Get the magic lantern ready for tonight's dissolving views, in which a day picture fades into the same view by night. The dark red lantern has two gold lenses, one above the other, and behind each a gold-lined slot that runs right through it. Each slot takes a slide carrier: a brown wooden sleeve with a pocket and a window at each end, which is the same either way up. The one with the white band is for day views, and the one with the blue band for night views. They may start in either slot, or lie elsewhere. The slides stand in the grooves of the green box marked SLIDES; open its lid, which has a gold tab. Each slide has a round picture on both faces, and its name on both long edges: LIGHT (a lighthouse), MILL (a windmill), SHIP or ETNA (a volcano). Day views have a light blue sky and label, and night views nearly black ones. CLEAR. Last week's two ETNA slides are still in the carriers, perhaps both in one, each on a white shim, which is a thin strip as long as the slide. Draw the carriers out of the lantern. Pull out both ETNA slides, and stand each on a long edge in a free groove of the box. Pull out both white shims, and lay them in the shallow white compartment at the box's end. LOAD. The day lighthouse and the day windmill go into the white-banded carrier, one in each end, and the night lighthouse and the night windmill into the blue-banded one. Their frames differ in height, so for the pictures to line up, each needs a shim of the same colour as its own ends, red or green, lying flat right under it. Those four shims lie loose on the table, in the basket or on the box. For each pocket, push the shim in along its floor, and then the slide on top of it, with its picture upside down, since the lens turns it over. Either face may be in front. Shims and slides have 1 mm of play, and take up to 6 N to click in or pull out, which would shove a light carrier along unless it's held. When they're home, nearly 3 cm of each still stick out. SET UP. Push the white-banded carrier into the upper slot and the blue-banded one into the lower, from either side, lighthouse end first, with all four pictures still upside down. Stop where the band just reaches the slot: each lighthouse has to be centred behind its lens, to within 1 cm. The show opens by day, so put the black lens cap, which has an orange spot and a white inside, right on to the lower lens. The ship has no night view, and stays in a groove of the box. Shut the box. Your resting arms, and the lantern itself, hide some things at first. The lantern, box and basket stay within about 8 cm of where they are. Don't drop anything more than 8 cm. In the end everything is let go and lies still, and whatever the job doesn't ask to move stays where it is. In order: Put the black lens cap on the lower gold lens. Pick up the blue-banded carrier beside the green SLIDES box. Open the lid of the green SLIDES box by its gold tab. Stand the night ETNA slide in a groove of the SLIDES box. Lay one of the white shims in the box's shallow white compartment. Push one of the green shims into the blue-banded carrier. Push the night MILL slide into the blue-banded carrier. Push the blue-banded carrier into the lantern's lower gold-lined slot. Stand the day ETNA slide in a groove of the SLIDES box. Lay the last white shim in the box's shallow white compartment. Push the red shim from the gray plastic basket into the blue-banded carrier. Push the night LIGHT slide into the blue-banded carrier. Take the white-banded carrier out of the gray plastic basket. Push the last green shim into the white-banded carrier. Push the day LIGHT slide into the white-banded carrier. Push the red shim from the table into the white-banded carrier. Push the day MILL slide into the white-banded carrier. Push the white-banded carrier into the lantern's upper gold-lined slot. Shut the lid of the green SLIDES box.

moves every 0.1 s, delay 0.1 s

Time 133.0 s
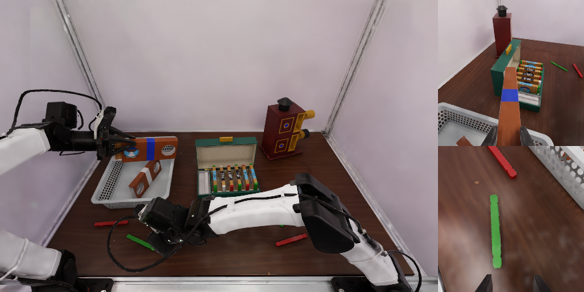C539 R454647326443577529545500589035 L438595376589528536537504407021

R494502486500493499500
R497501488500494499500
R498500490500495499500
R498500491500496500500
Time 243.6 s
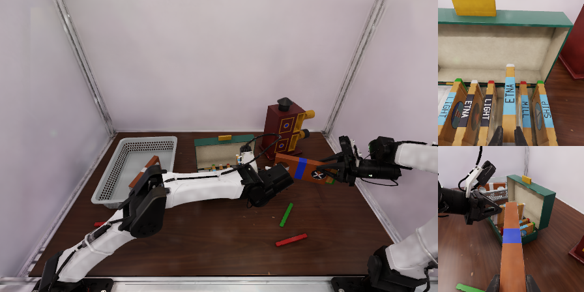C539 R580613368408522532533499594021 L522632381486542590599500515012

L497509504
L498508503
L498508503
L498508503
L498508503
L499510503
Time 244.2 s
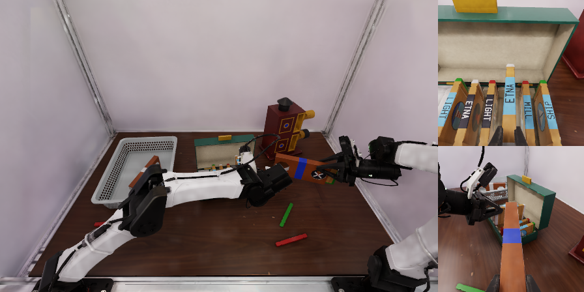C539 R580613368408522532533499594021 L522633381486543589599500515012

L501512503500501501490
L502513502
L502515501
L501515501
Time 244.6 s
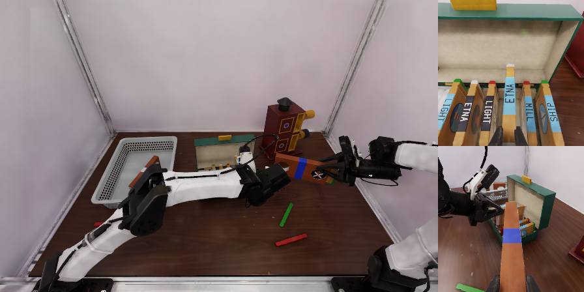C539 R580613368408522532533499594021 L522634382486543589599501515012

L501514501
L501514503
L501513505
L501512505503499500490
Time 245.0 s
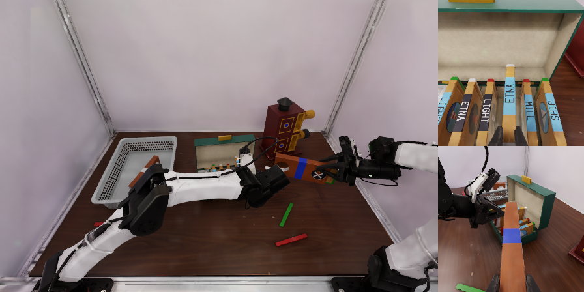C539 R580613368408522532533499594021 L522636383487543590599500515012

L501513505506499500490
L501516501509499501490
L500517499511498502490
L500514498508499502490
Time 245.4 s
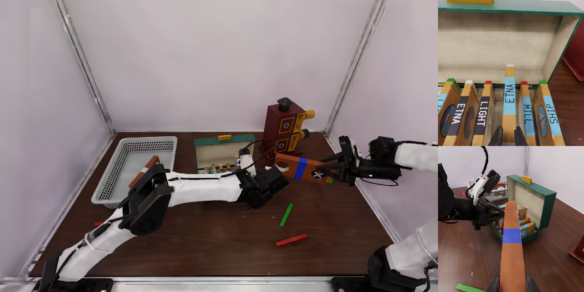C539 R580613368408522532533499594021 L522637383486536592599498515012

L500514499506499502490
L499516499505500502490
L499517498504500502490
L499516497503500502490
